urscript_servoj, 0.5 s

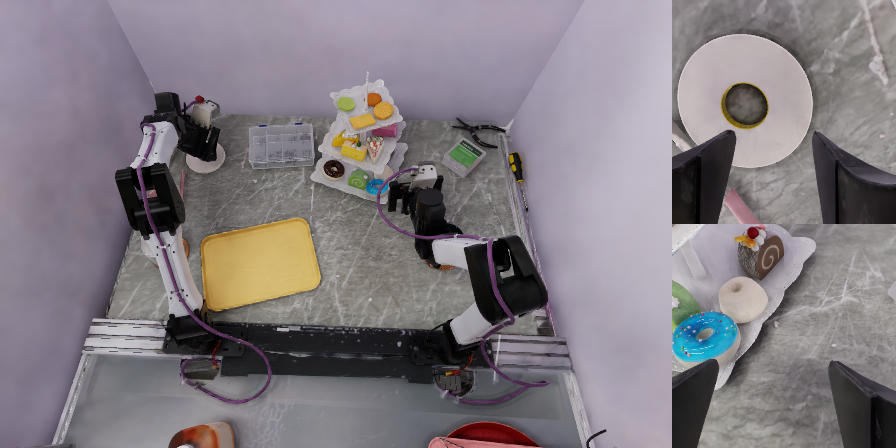R joints 18 92 31 45 9 0, 412 -201 97, 95 14 -27, 16 -99 4, 85. L joints 13 134 115 -42 19 33, 539 395 60, 53 -21 -82, -41 -91 -3, 57. Camera -161 -13 972, 46 1 -89, 4 -100 1
servoj([0.3142, 1.6078, 0.5470, 0.7833, 0.1605, -0.0049]) # right
rq_move(16) # right
servoj([0.2336, 2.3318, 1.9986, -0.7304, 0.3336, 0.5794]) # left
rq_move(93) # left

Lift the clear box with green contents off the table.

servoj([0.2449, 1.7682, 0.7096, 0.7338, 0.4036, 0.1080]) # right
rq_move(2) # right
servoj([0.2181, 2.3845, 2.0608, -0.7625, 0.3718, 0.6052]) # left
